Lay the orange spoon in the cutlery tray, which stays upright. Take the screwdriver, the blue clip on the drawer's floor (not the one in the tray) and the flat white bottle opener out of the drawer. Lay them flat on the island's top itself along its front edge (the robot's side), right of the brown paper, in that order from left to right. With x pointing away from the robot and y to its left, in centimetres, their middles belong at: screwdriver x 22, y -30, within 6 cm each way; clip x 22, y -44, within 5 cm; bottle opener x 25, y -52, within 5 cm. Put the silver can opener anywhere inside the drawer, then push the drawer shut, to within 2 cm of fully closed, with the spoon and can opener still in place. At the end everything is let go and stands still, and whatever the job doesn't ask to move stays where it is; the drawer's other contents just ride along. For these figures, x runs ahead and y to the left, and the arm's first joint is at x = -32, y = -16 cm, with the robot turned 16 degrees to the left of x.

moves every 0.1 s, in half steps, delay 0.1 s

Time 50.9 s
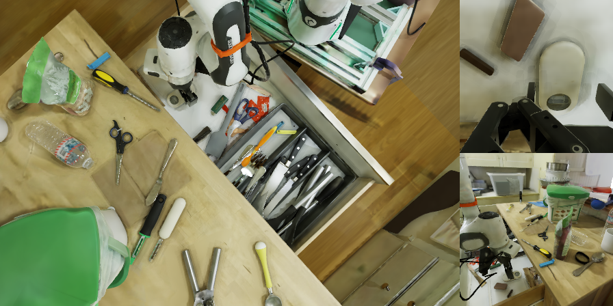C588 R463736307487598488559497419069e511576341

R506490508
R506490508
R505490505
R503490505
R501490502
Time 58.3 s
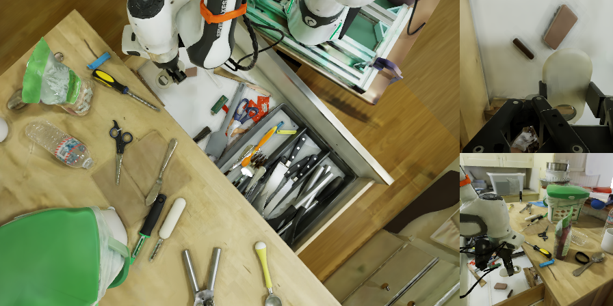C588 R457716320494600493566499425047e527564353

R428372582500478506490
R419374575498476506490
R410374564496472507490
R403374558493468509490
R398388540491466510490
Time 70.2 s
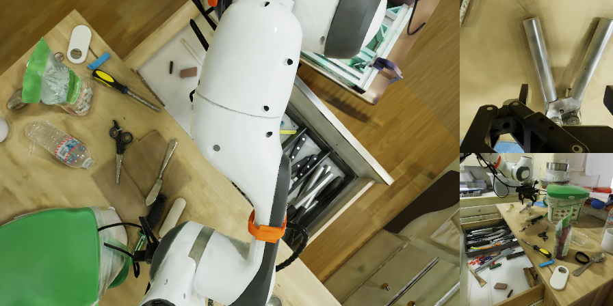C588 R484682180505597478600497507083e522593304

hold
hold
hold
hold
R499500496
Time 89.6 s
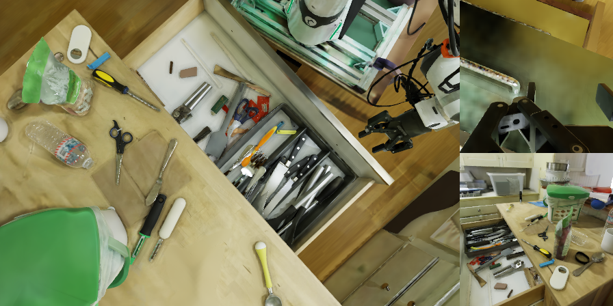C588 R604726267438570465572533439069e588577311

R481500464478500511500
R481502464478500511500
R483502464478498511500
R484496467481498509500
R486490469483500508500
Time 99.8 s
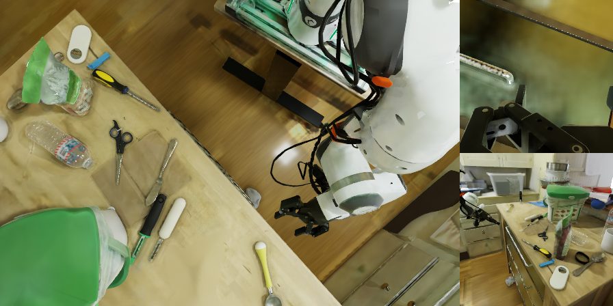C588 R541723205435561456572532438088e564586296

R522478548498506499500
R517478542498506499500
R514480539498508499500
R511482536500508500500
R511484536500508500500
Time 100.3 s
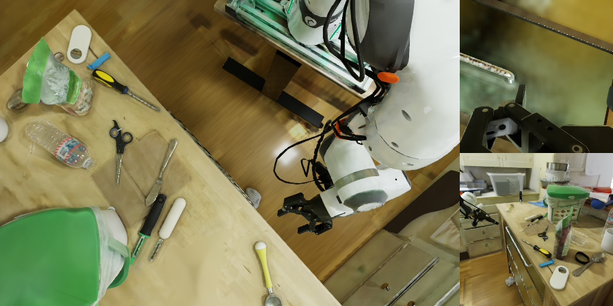C588 R543722207435561455572531438088e564585297

R511484536500506500500
R511484536500506500500
R508486531
R506488522
R501492513
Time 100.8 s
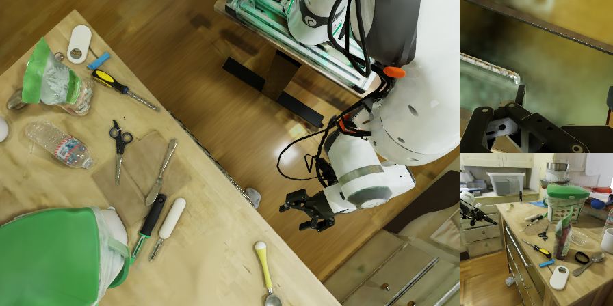C588 R544721210434561457570532436088e565583299

R499498504
hold
R499504496
R499506496
R499506496
R499506496
R499506496
R499506496
R499506496
R499506496
R499506496
R499504496
R499504496
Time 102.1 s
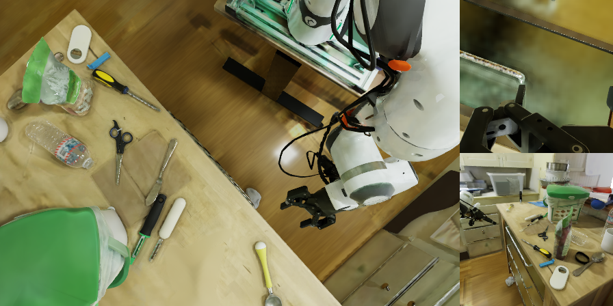C588 R544720212433561457570531436088e565582300

R499502496
hold
hold
hold
hold
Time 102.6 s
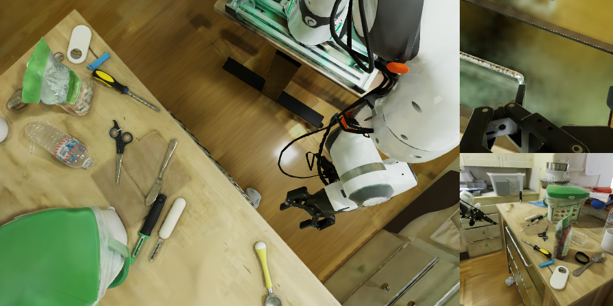C588 R544720211433561457570531436088e565582299

hold
hold
hold
hold
hold
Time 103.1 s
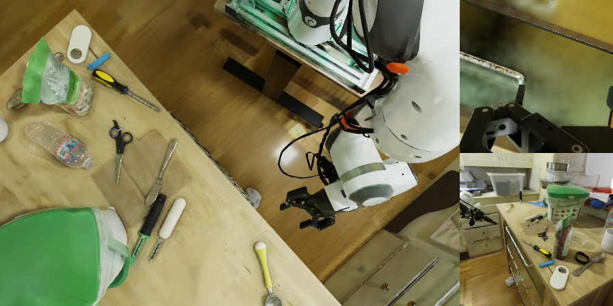C588 R544720211433561457570531436088e565582299

hold
hold
hold
hold
hold
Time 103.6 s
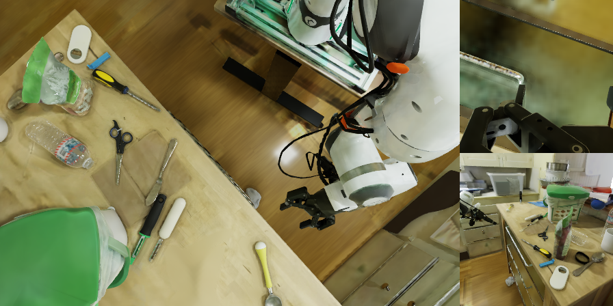C588 R544720211433561457570531436088e565582299

done
